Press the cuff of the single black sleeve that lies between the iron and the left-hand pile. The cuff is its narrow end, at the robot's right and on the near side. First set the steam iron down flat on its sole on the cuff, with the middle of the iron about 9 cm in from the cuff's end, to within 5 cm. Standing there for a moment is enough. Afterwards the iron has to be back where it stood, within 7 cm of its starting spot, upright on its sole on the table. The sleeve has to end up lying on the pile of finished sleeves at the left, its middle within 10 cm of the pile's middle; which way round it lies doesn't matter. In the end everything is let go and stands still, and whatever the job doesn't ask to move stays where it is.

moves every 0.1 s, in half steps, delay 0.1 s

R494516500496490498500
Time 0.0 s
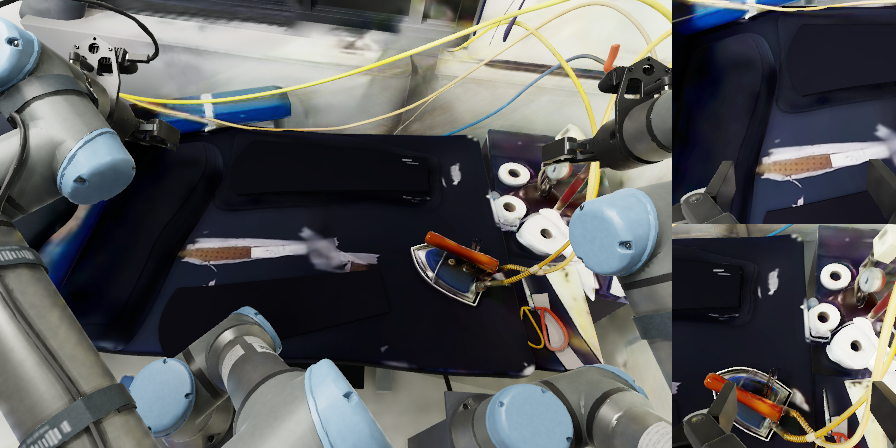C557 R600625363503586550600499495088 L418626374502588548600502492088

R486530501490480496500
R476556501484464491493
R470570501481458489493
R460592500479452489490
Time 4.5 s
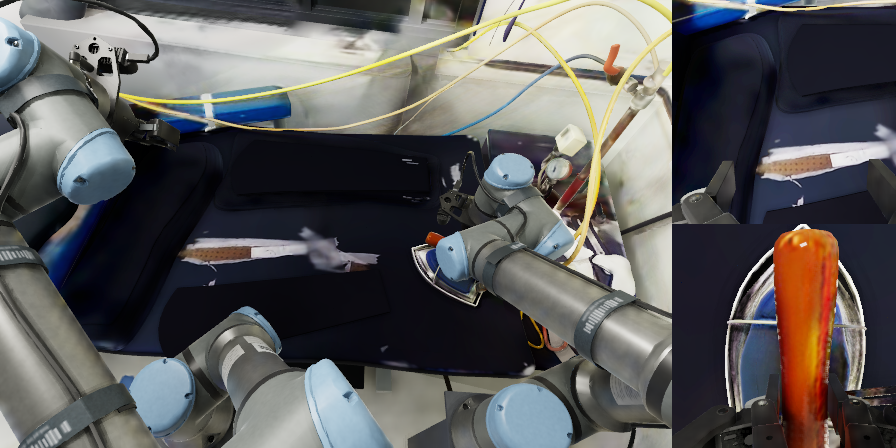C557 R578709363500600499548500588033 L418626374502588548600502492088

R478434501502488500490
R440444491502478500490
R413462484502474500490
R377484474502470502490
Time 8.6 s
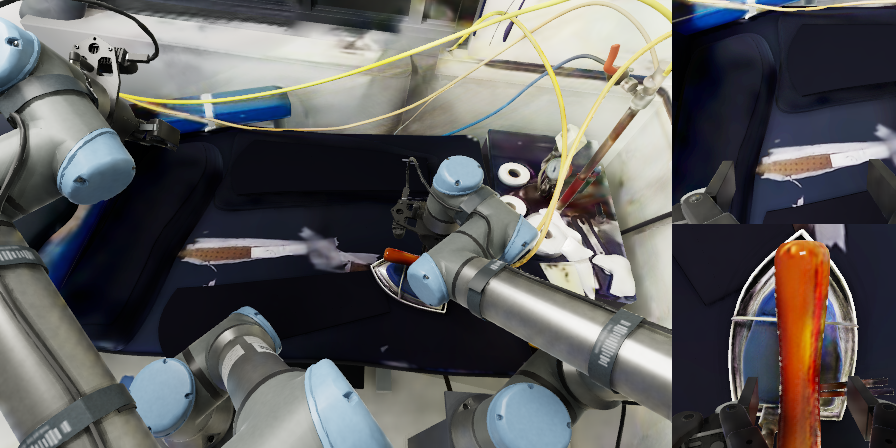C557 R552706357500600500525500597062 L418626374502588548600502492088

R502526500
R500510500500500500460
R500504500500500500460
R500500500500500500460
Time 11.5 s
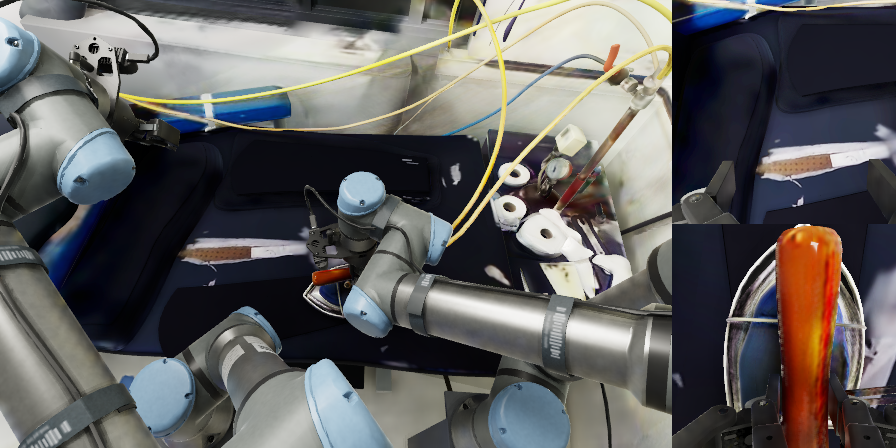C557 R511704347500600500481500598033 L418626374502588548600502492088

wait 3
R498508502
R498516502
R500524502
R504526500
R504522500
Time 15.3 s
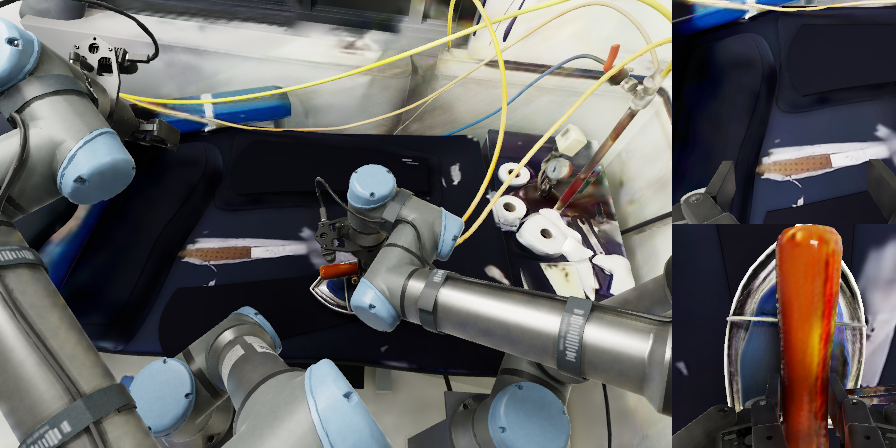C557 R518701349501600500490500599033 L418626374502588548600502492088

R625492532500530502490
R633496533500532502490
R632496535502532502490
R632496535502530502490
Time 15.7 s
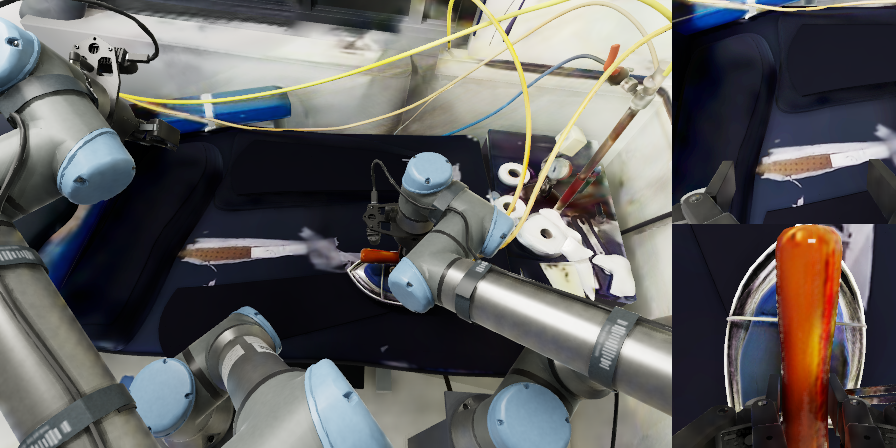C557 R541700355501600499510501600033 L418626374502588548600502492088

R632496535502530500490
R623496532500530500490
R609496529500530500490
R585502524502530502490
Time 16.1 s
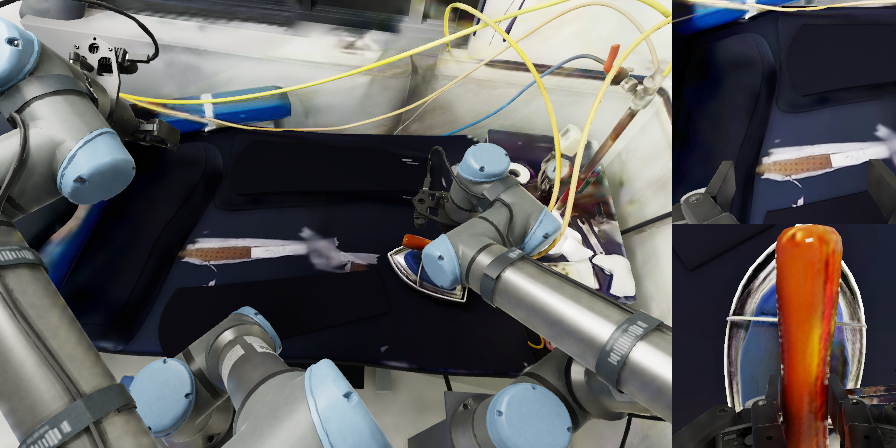C557 R565700360501600499529501596033 L418626374502588548600502492088

R569510521502530502490
R539518514502526502490
R522524509500520500490
R504514504502512502490
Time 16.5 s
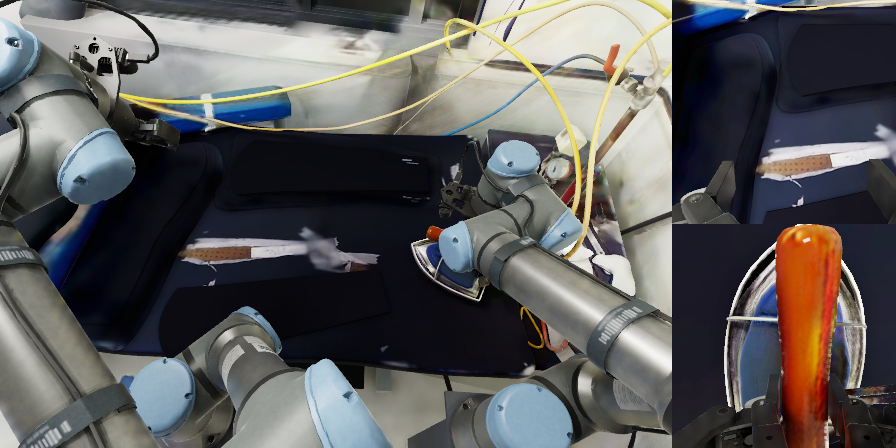C557 R577703363500600499545501589033 L418626374502588548600502492088

R502504504
R500496504
R498496504
R498496504
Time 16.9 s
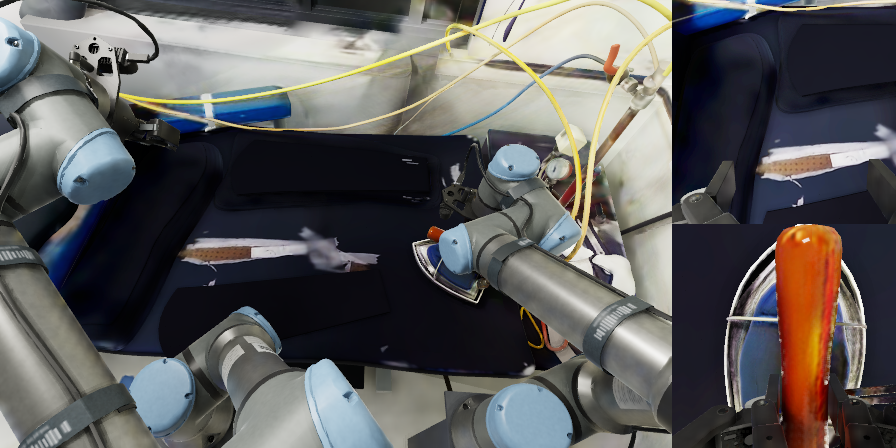C557 R578704363500600499549501587033 L418626374502588548600502492088

R498496504
R498496504
R498496502
R498506504 L496518490496500500500
R498516504 L491534480492498500500
R498524502 L484562463486496499500
R500524498 L478578455484496501500
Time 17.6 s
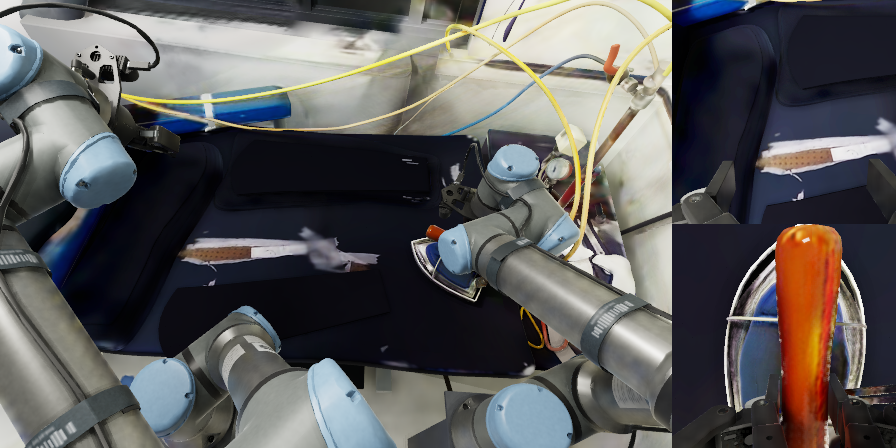C557 R577705364499600500549500587033 L417630372502589546600501493088

R500520498 L473604441482496501491
R502516498 L469616432482498499491
R502512498 L468626426482496499480
R502510498 L467626428482496499489
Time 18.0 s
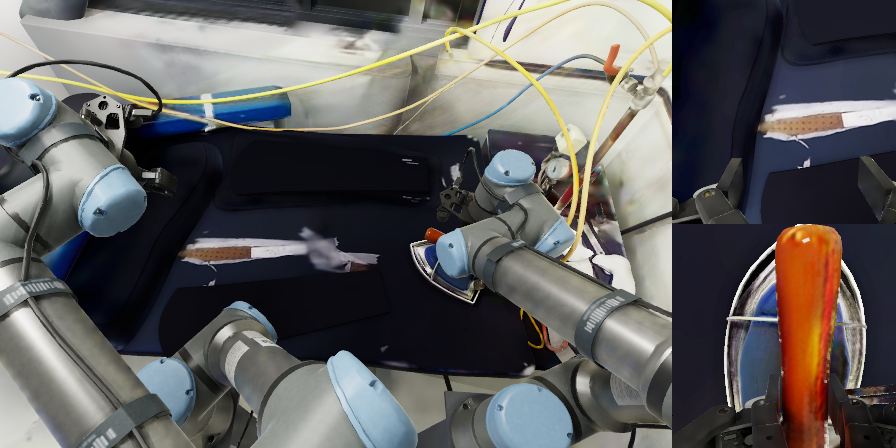C557 R577708364499600500549500587033 L412649361501594535600501495078

R500506498500500498529 L469626428482496501478
R500504498500500498529 L467624428482498501489
R502502498500500498529 L467624428482498501478
R502504496498500500520 L465624428482496499489
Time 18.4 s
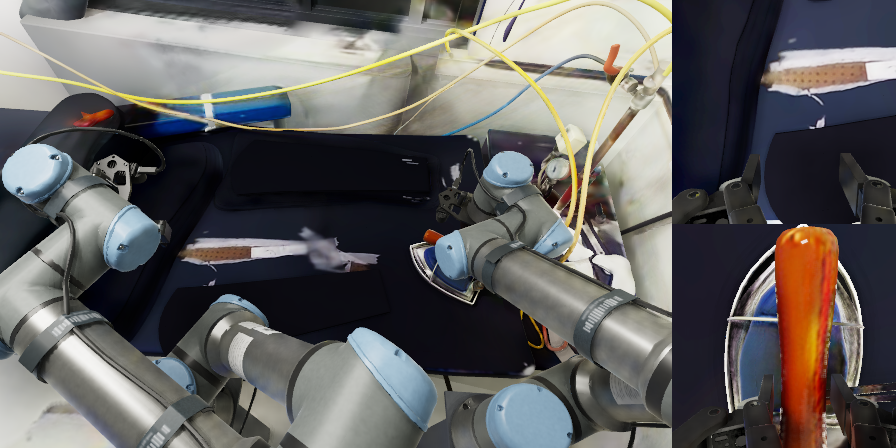C557 R577709364500600501549499587047 L406673348501597524600500497056

R502490496498500500508 L467626430482496499483
R502474496 L469628430482496501493
R502442500 L475632443482496501494
R502424500 L478636451482496501500
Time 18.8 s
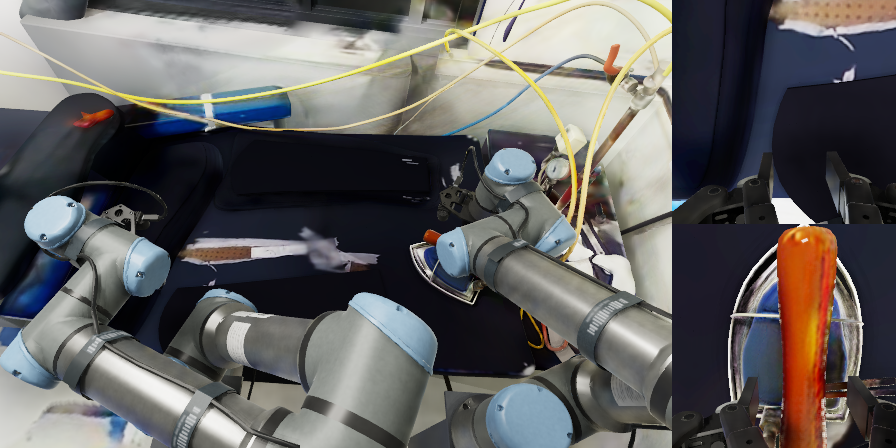C557 R577706364500600500549500587062 L400696335500599513600500499038

R506398500 L488628467482496499500
R512384499 L491620476484498499500
R524376497 L496594490488498499500
R530378497 L500578494494498500500
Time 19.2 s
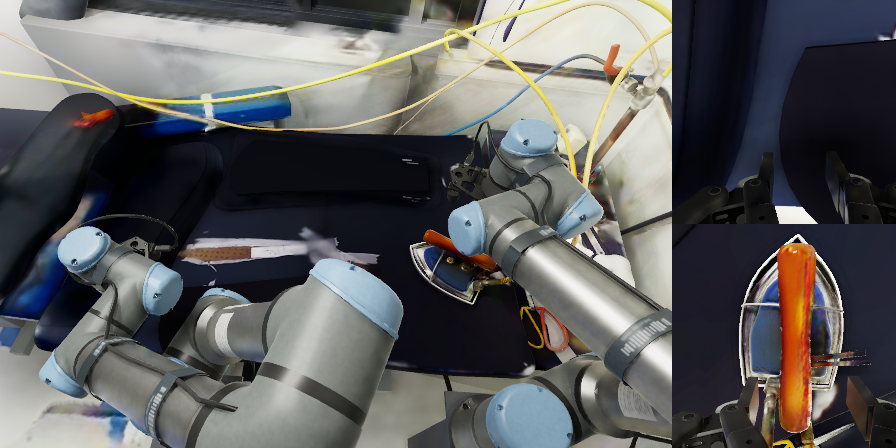C557 R579687364500600500549500587062 L397719329500600502600500501038

R528396497 L502546498
R522410499 L502528498
R516440497 L500508500
R514454499 L500504500
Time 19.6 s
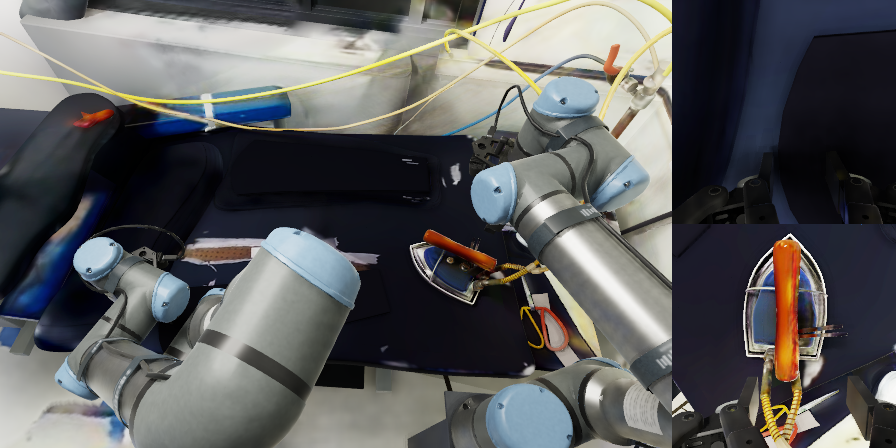C557 R583668364500600500549500587062 L398727329500600500600500502038

R506480498
R502492500
hold
hold
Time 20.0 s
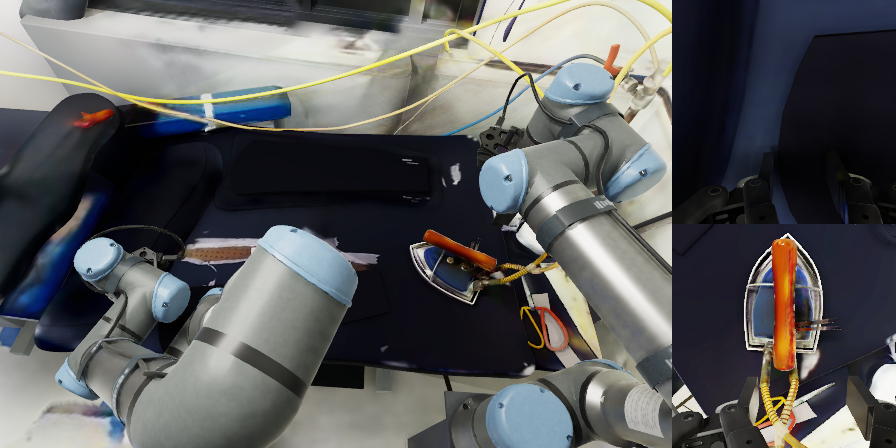C557 R585664363500600500549500587062 L397728329500600500600500502038

L498502500
L496502498
L496502498
L496502496
L496502498498502498500
L496502498
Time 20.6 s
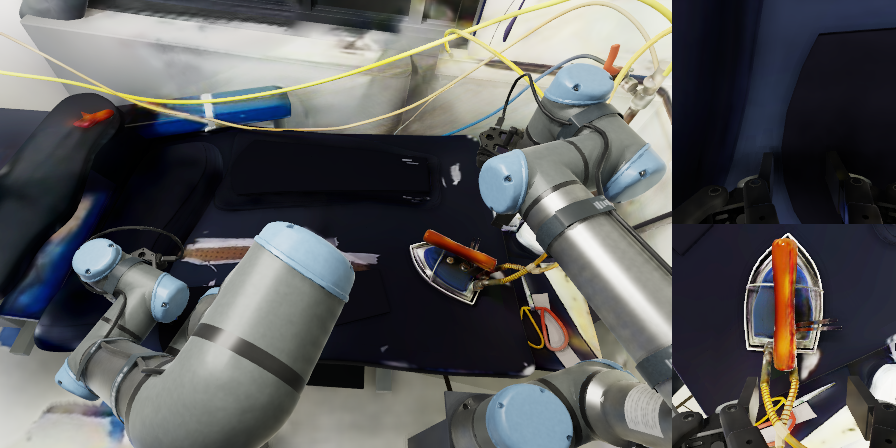C557 R585664363500600500549500587062 L397728328500600500600500502038

L494502498
L494500498
L494502498
L496502498
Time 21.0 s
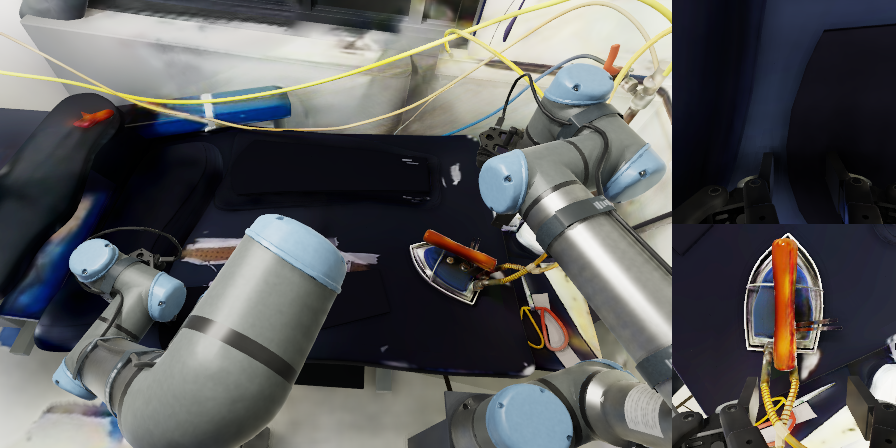C557 R585664363500600500549500587062 L396728328501600500600499501038

L498502498
L500504498
L500506500
L500506500
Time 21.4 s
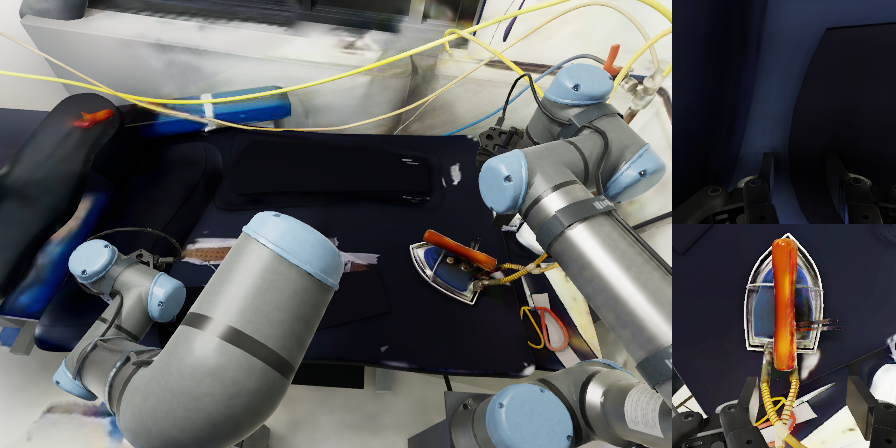C557 R585664363500600500549500587062 L396729328501600500600499501038

L500506500
L500500500
hold
hold
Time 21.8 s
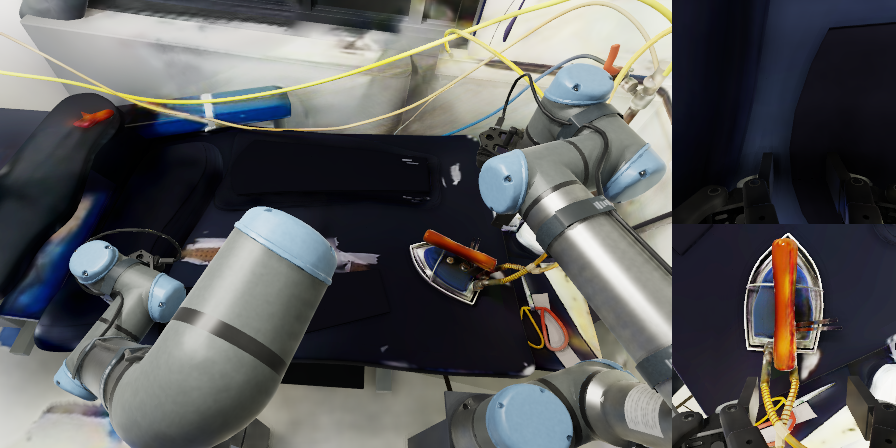C557 R585664363500600500549500587062 L395729328501600500600499501039

hold
L500498500500500500461
L500498500500500500461
L500498500500500500463
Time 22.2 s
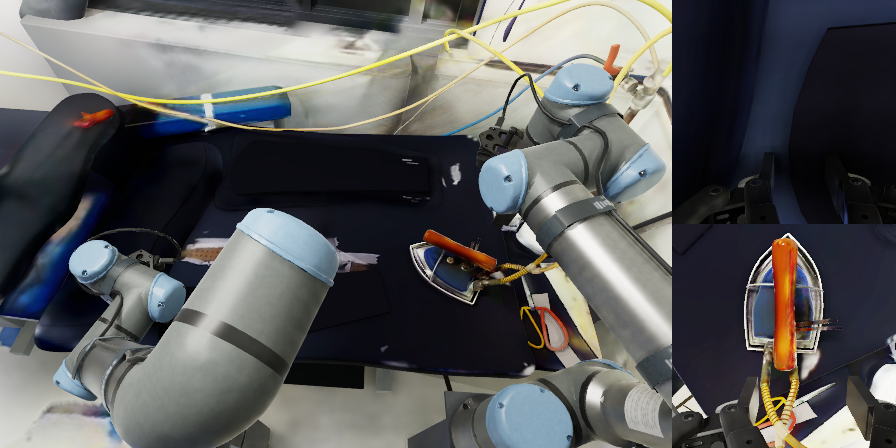C557 R585664363500600500549500587062 L395729328501600500600499501030

L500500500500500500478
L500496498500500500490
L502502498500500500490
L500496498500500500490
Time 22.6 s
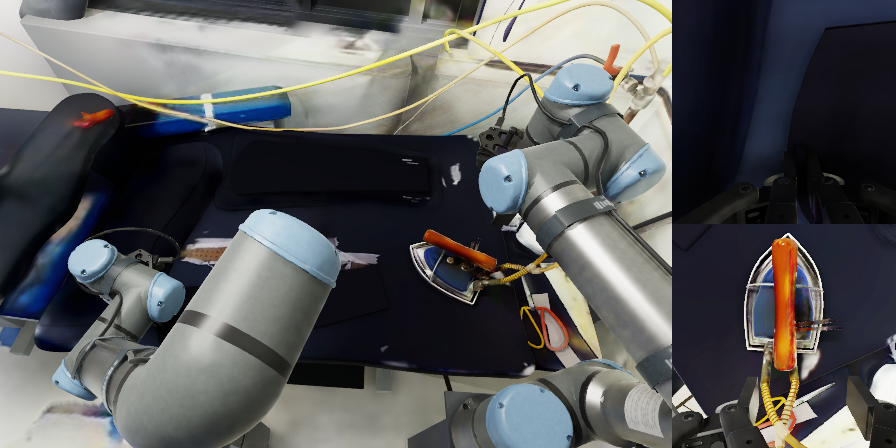C557 R585664363500600500549500587062 L395728328500600500600500501010

hold
hold
hold
L498490500
L498480500498498500491
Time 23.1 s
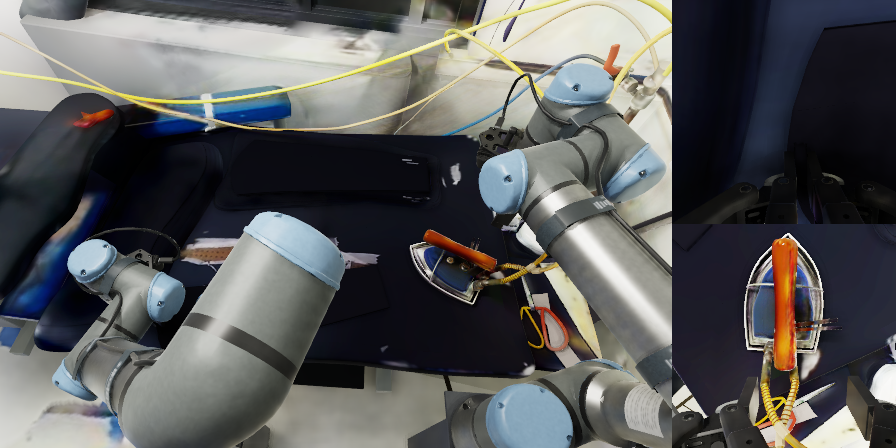C557 R585664363500600500549500587062 L395728328500600500600500501010

L506452500494498500491
L514432503490496500491
L530398505490496502491
L542382506490494500491
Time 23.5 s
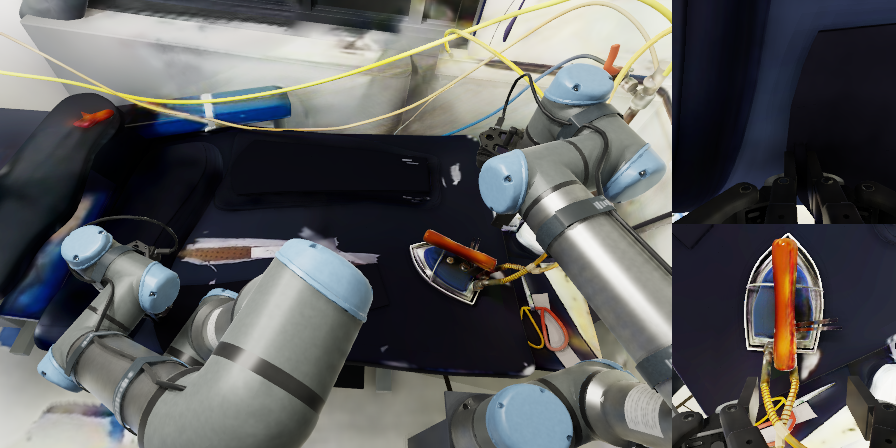C557 R585664363500600500549500587062 L397719328501600495600499503010

L562366507492494500491
L576364510492492500491
L591364512496494502491
L597364513496494502491
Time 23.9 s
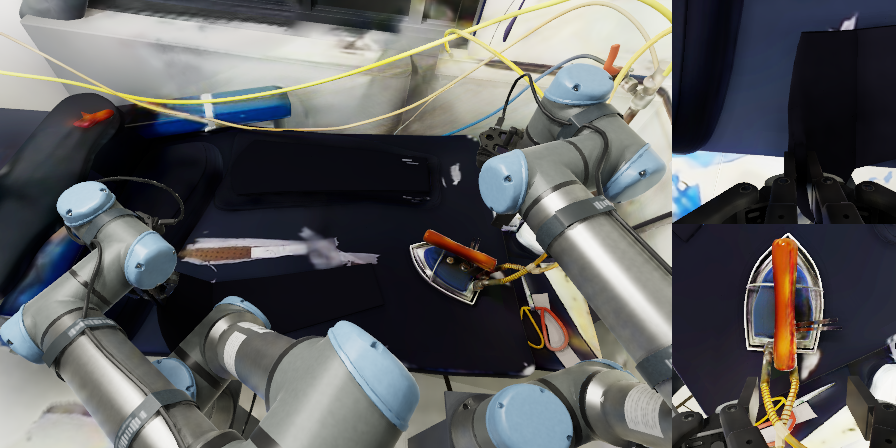C557 R585664363500600500549500587062 L408695329501600490600499507009

L601364513
L601362513498496500491
L601364513
L601366513500496498491
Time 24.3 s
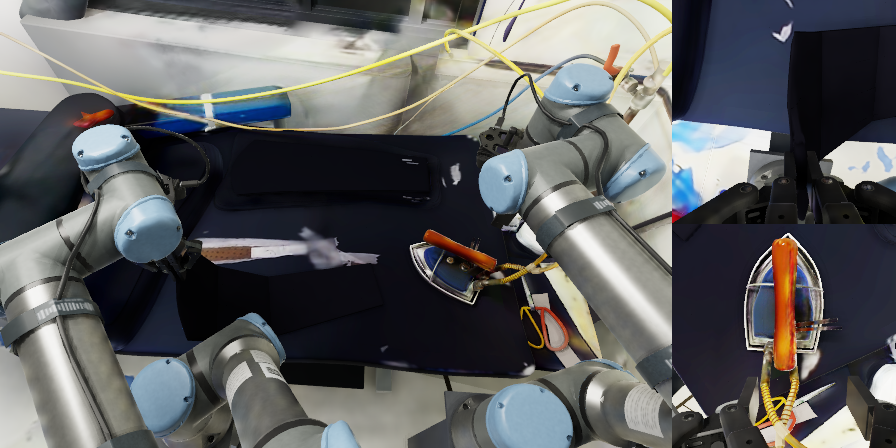C557 R585664363500600500549500587062 L427669332501599489599500510009

L601366515
L601364515
L601364513498498500491
L601364513
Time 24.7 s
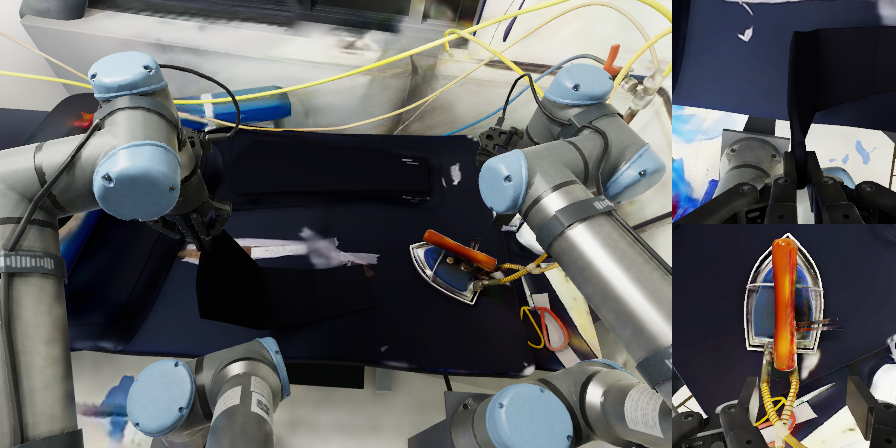C557 R585664363500600500549500587062 L445644334502599489599499512010

L593366513
L588366512
L571366514
L559366515
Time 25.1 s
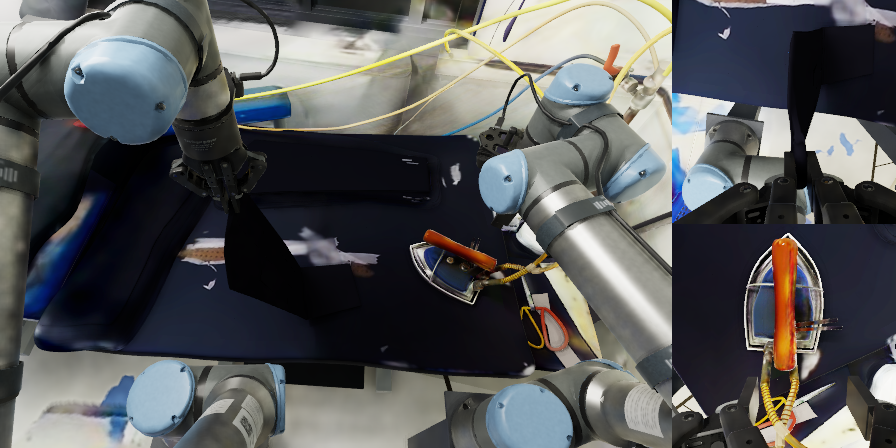C557 R585664363500600500549500587062 L462618337502599488599500513010

L531366520
L513366523
L483372529
L464380532
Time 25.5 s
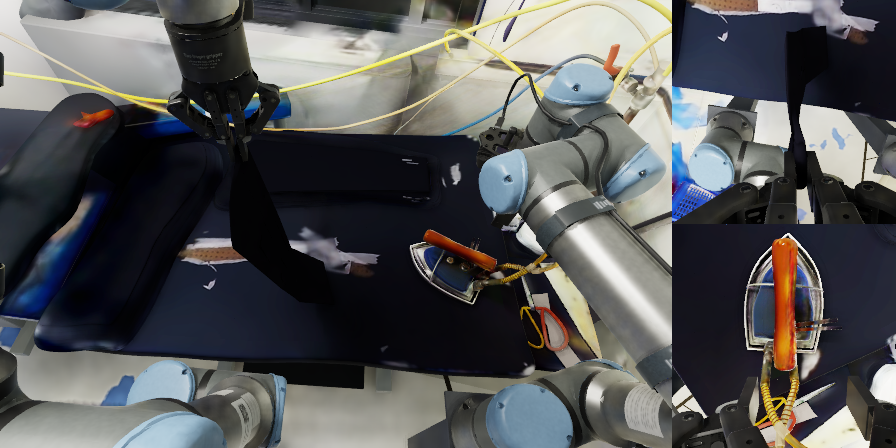C557 R585664363500600500549500587062 L467593340502599488599500512010

L434400535
L416414534
L390438531500504500491
L376452528500508500491
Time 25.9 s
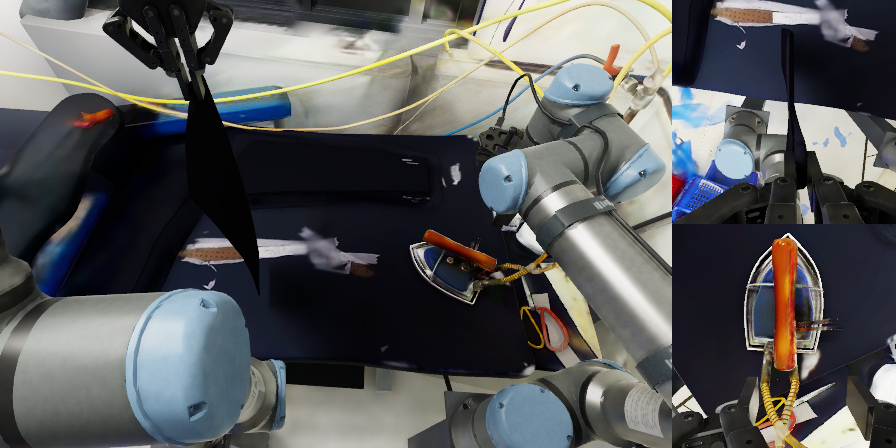C557 R585664363500600500549500587062 L455575346502599488599499512010

L357476523500524500491
L349488517500536500491
L336498502500556500491
L330498492500564500491
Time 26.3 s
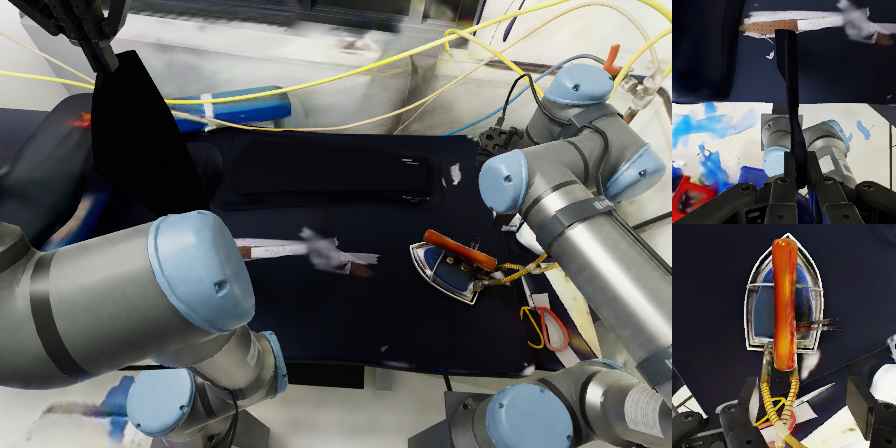C557 R585664363500600500549500587062 L429570350500599488600499495010

L327500474500578500491
L332500464500584500491
L340500448500588500491
L349500441500588502491
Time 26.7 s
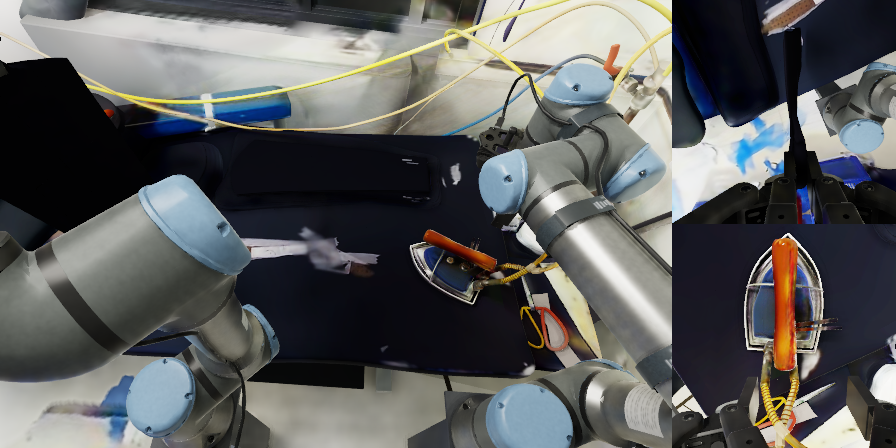C557 R585664363500600500549500587062 L398570345495599490585499448010

L365500431500588502491
L377500430500588500491
L393500433500586500491
L405500435500586500491
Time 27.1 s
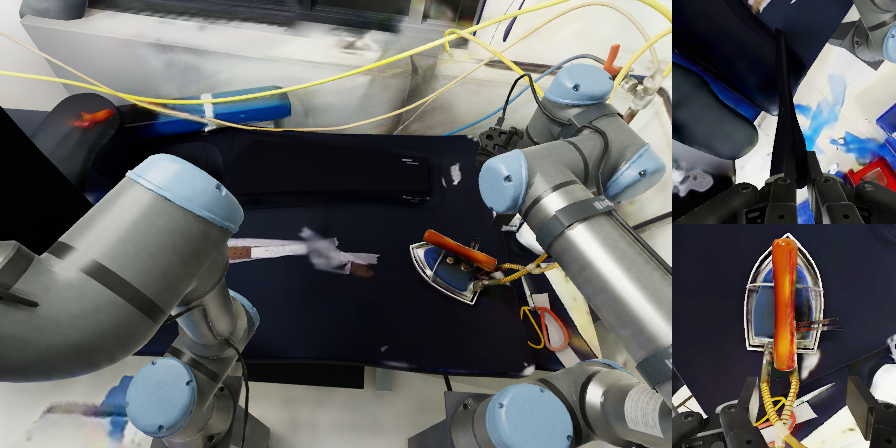C557 R585664363500600500549500587062 L373570333490599494544500410010

L423500440500582500491
L433500445500578500491
L448502455500562500491
L456500462500550500491
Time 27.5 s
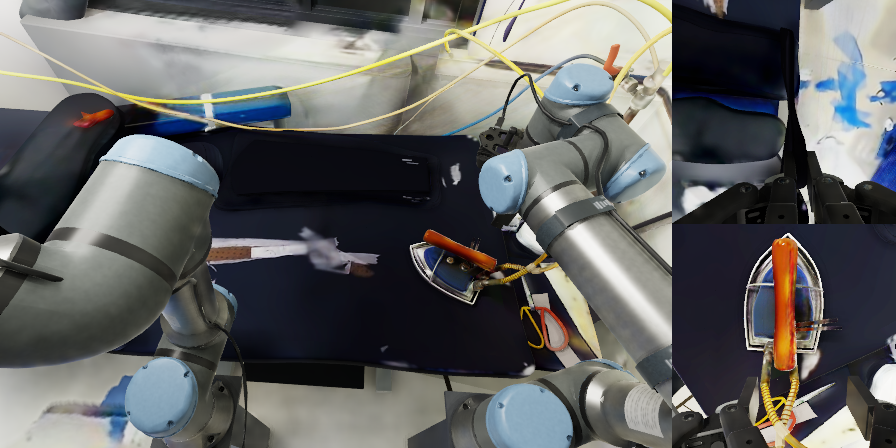C557 R585664363500600500549500587062 L359570322488599500494499400010

L471500477500532500491
L479500483500522500491
L492502494500510500491
L496502498
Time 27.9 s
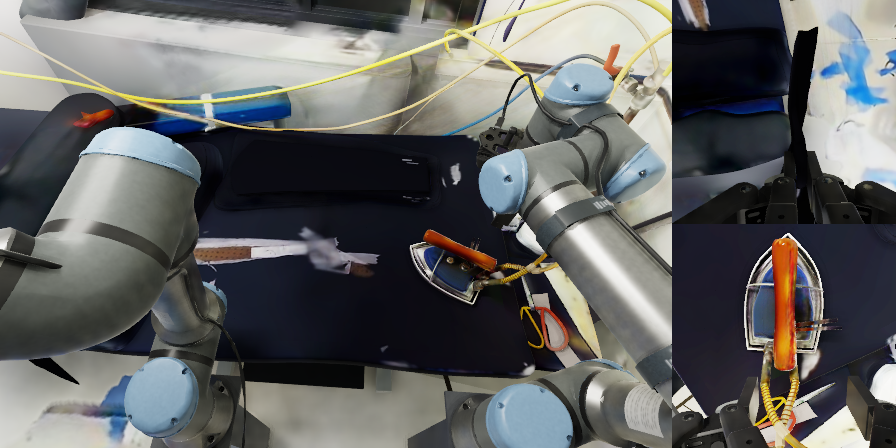C557 R585664363500600500549500587062 L354570317488599502474499404010

hold
hold
hold
L500504510
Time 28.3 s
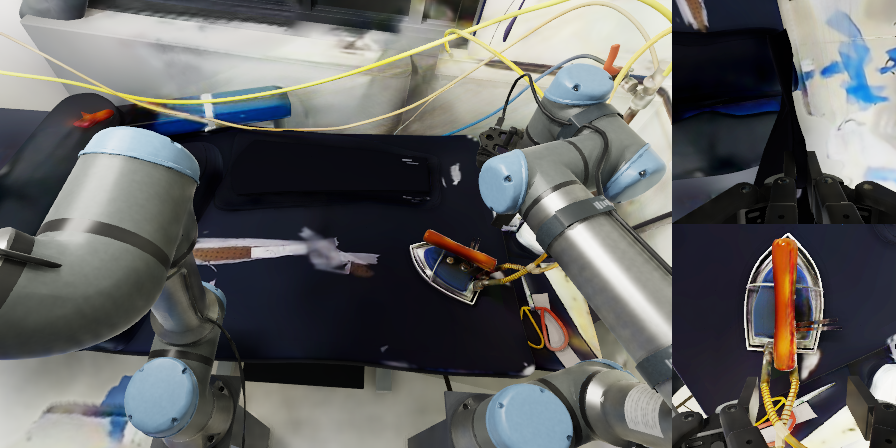C557 R585664363500600500549500587062 L354570317488599502473499404010

L503506518502500498491
L506514534
L508518544
L511526565
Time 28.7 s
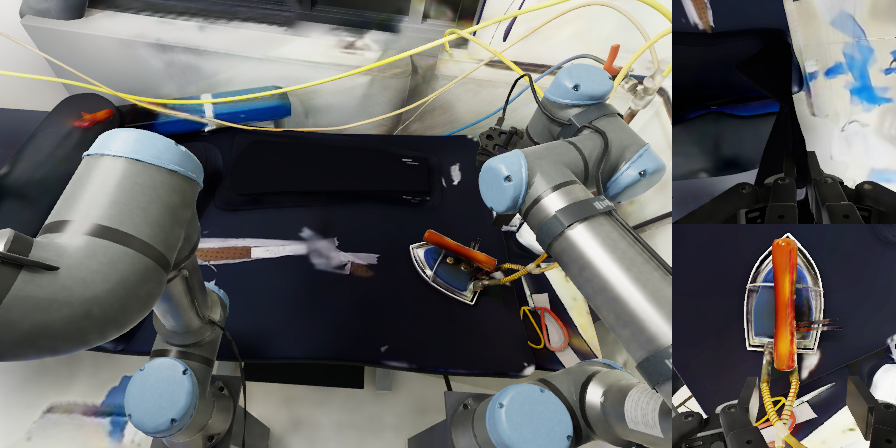C557 R585664363500600500549500587062 L354571321489599503473500404010

L514530573
L518540591
L519544599
L522560613
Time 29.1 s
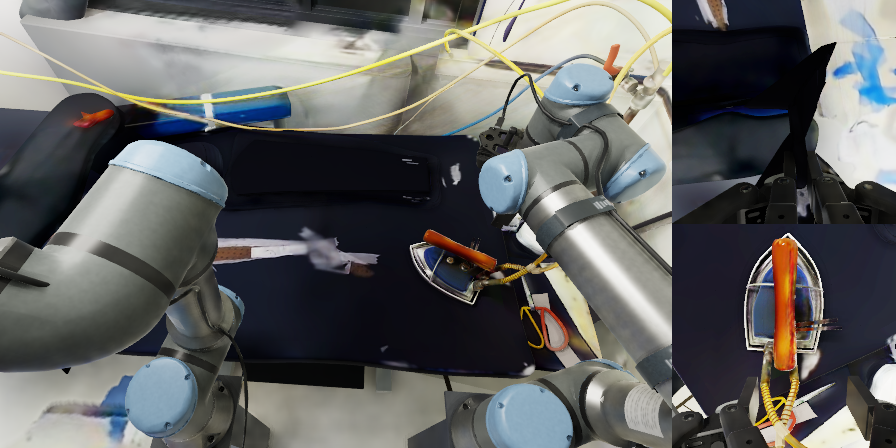C557 R585664363500600500549500587062 L357577336489599504473500404010

L524574617
L528592620
L528598616
L529606612
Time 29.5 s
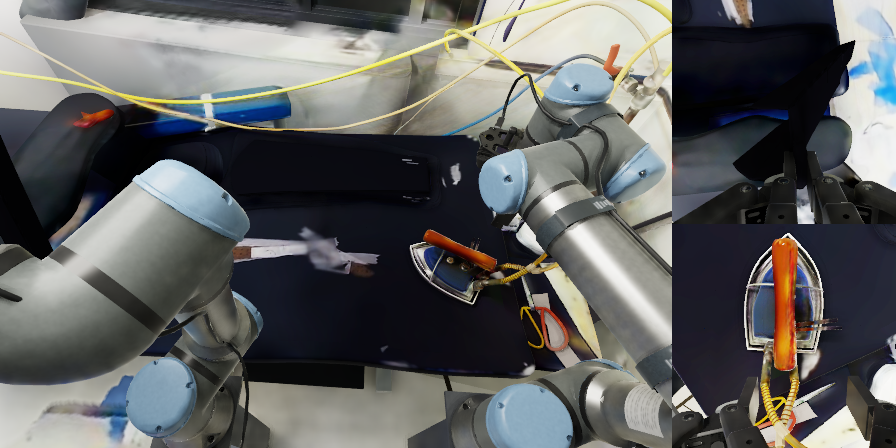C557 R585664363500600500549500587062 L362591357489599504473501404010

L529606610
L529606612
L529604612
L529606612
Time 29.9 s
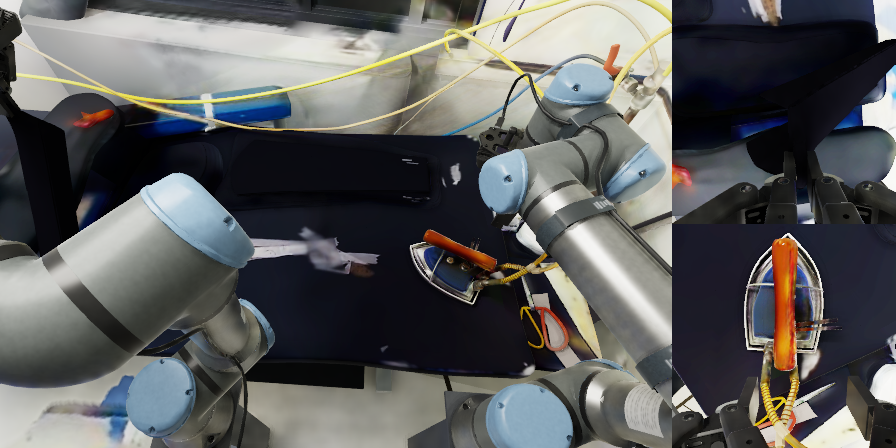C557 R585664363500600500549500587062 L367611378489599504473501404010

L531606612500502500491
L531606612
L529606612
L529608610
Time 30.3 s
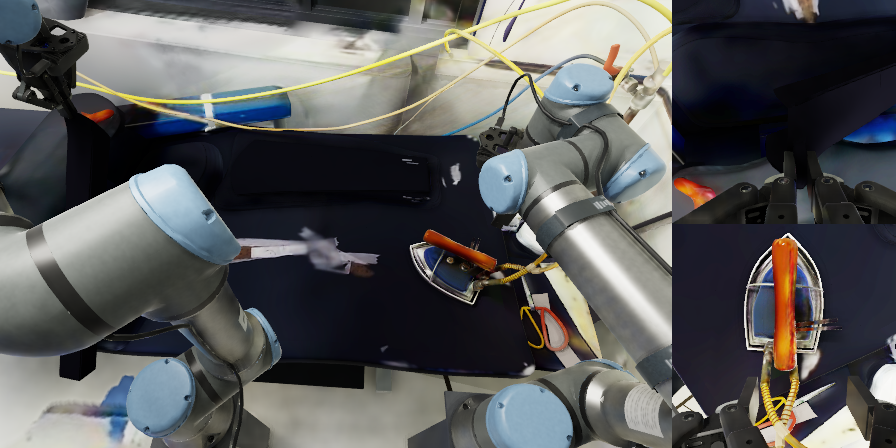C557 R585664363500600500549500587062 L373630398489599504472501404010

L529608612498502500491
L531606612
L529606612500504500491
L529606612
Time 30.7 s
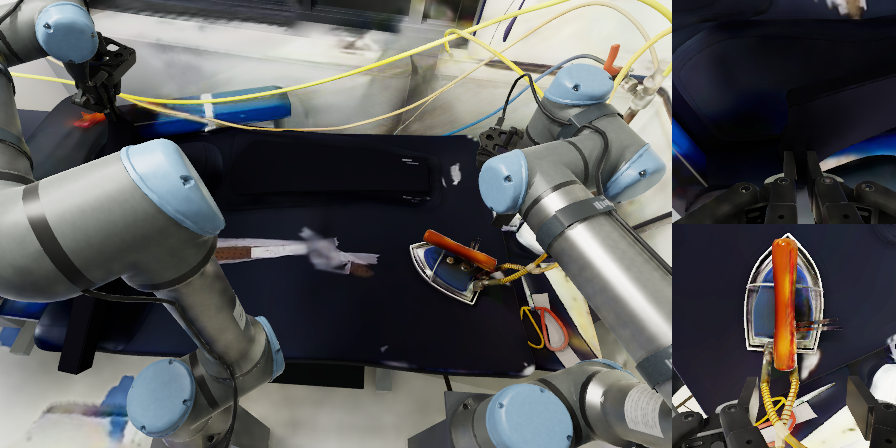C557 R585664363500600500549500587062 L378650419489599503471500404010

L529606612500504498491
L531606612498504498491
L531604612498506498491
L529608606498506498491
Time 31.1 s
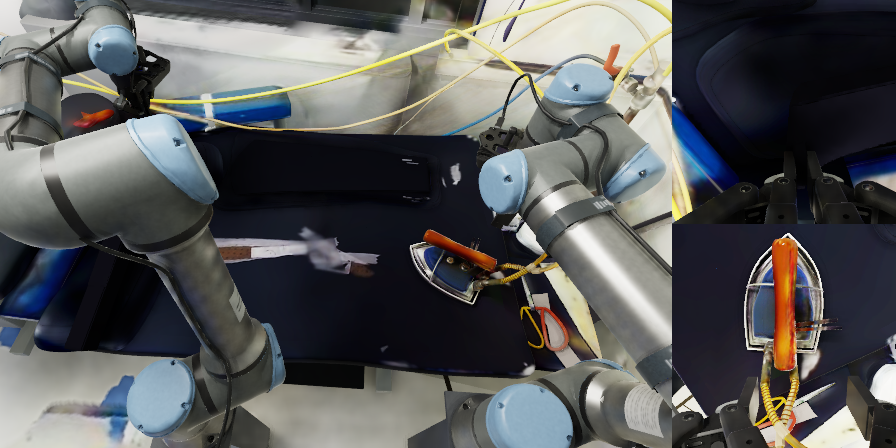C557 R585664363500600500549500587062 L383669439490599504469500405010

L527610601498506496491
L520612575498506494491
L515610553498506494491
L507602524498506494491
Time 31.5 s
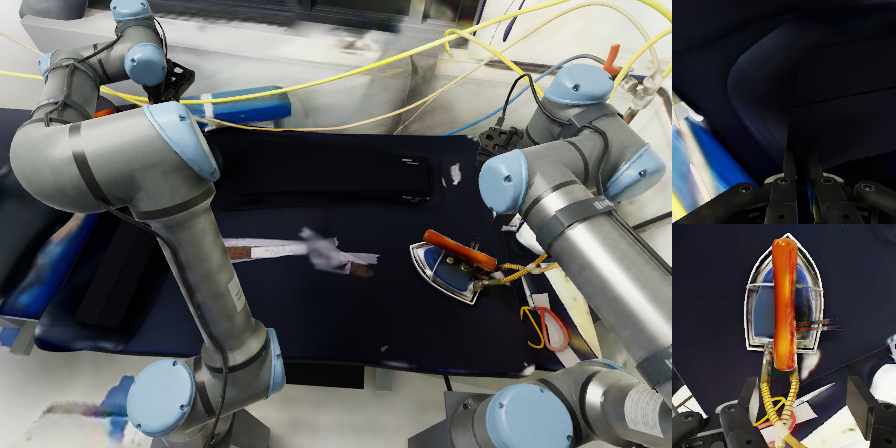C557 R585664363500600500549500587062 L388689456493600503465500406010

L506596510496504492491
L502578500496502492491
L498566500496502492491
L498546500498502494491
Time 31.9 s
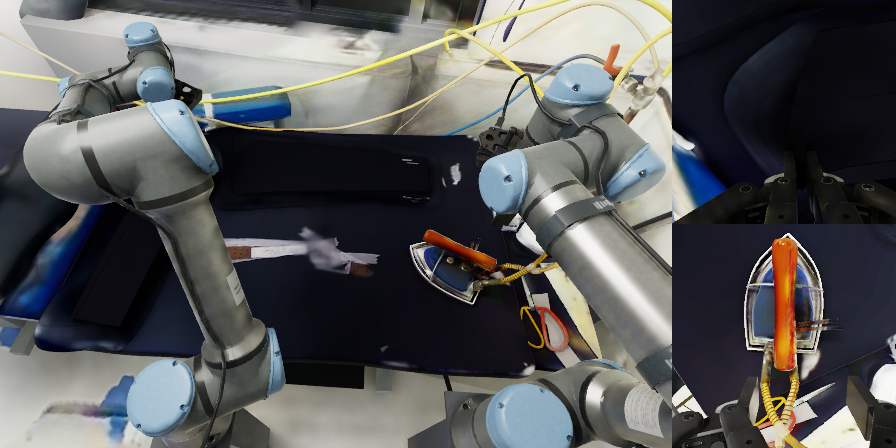C557 R585664363500600500549500587062 L389705458498600501463500407010

L498534500
L498518498
L498510498
L498504498
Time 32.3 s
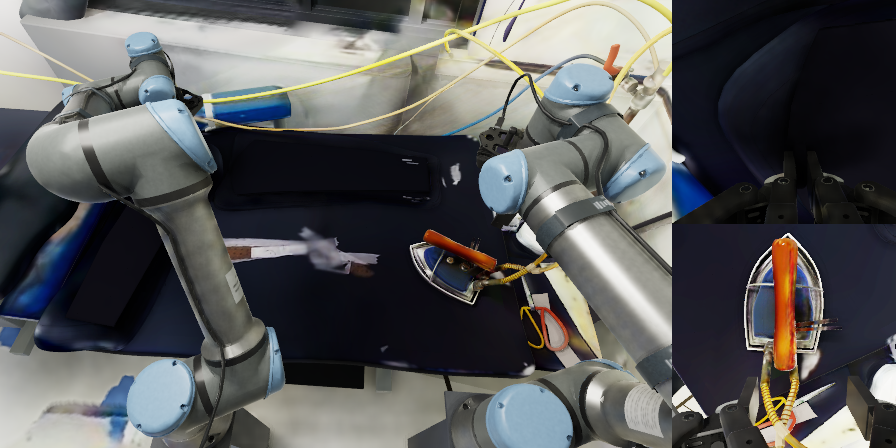C557 R585664363500600500549500587062 L389710458500600501462501408010

hold
hold
hold
L500502500498500500540
L500500500498500500540
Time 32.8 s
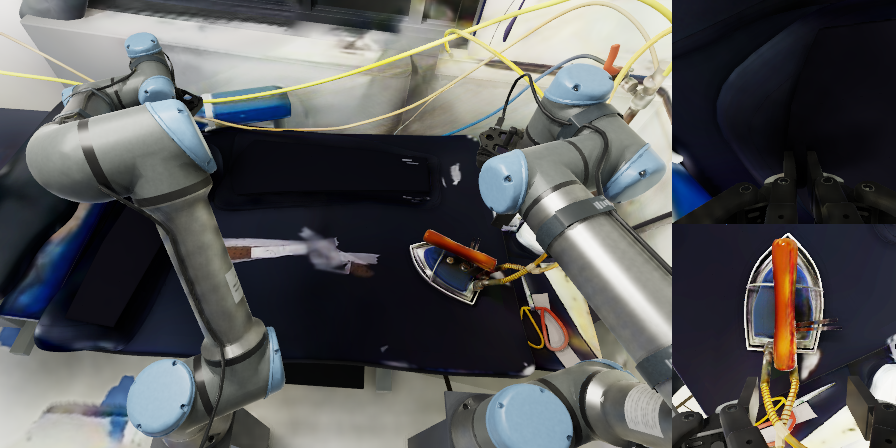C557 R585664363500600500549500587062 L388710458500600501462501407010

L500500500498500500540
L502498500500500500532
L502482500500500500520
L500464500500500500509
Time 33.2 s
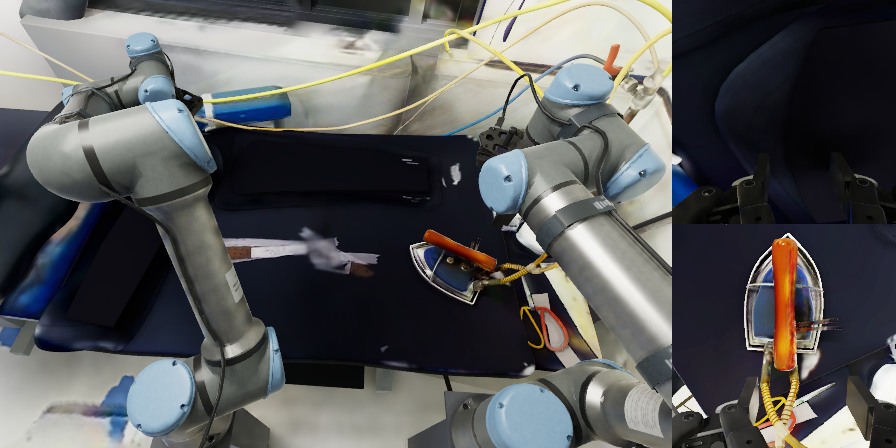C557 R585664363500600500549500587062 L388710458500600500462500407048

L500430496
L498408490
L492386458
L485378429
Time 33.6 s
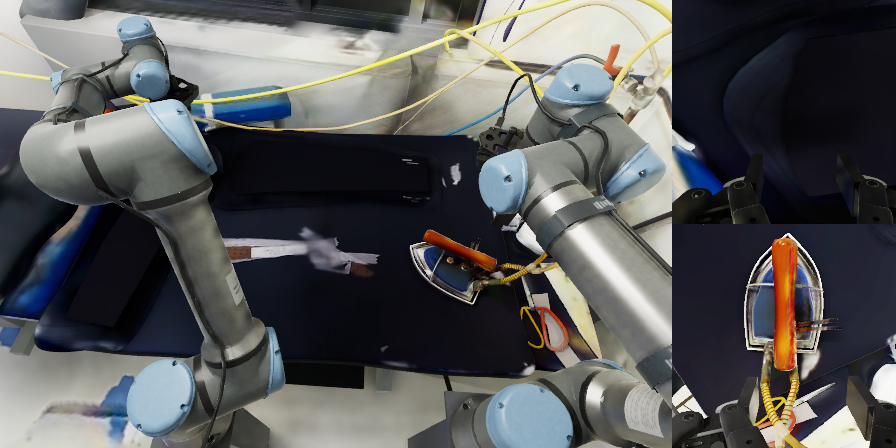C557 R585664363500600500549500587062 L388698456500600500462500407052

L483378403
L483386397
L481388393
L479388393
